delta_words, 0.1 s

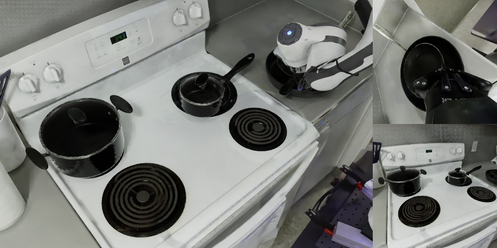R 437 844 960, 45 81 37, -4 43 -90, 4. Camera 895, 0 75 67, 100 0 0

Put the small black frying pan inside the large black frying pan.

R right 4 down 6 away 6 tipaway 2 cw 1 tipright 1 close 4
